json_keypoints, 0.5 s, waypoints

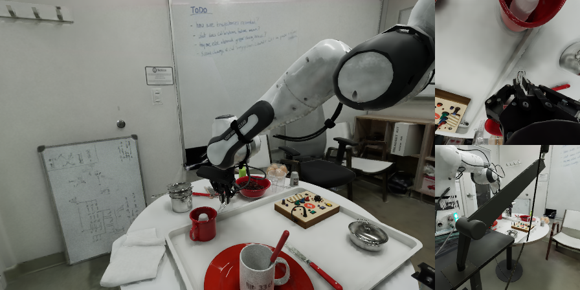R 777 127 53, 12 -3 -99, 85 51 8, 14. Camera 119 489 480, 86 -44 -26, -47 -88 -4
{"arm": {"points": [762.9, 131.2, 172.5, 762.4, 118.4, 52.0, 791.1, 135.7, 54.7]}}

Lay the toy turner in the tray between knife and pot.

{"arm": {"points": [752.2, 143.2, 210.4, 751.1, 126.9, 91.1, 767.6, 138.7, 91.0]}}
